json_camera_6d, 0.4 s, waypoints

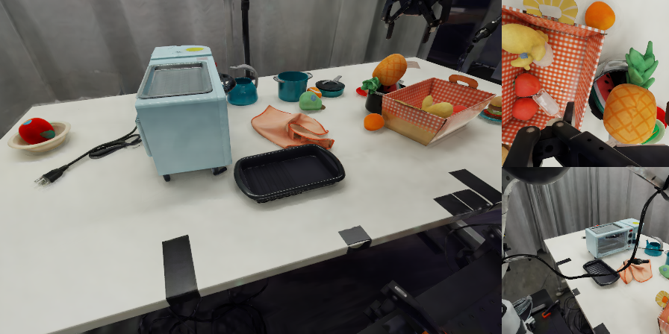R 420 -342 667, 8 77 64, -70 -41 58, 88. Camera 399, -3 -78 -63
{"arm": {"position": [0.420, -0.342, 0.667], "rotation": [-0.710, 0.491, -0.505, -0.700, -0.412, 0.583], "gripper": 0.088}}

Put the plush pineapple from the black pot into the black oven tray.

{"arm": {"position": [0.449, -0.372, 0.743], "rotation": [-0.792, 0.405, -0.457, -0.610, -0.478, 0.632], "gripper": 0.088}}
